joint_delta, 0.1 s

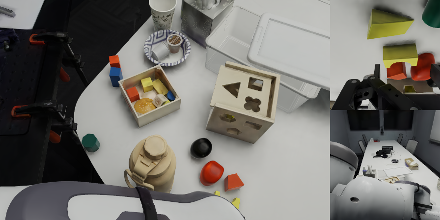R joints -73 77 40 -80 -4 133 -113, 571 -340 58, 33 55 -77, -86 52 1, 77. Camera 432 -387 663, 4 45 -89, 100 -7 1

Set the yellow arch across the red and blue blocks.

R519503489516490500506501
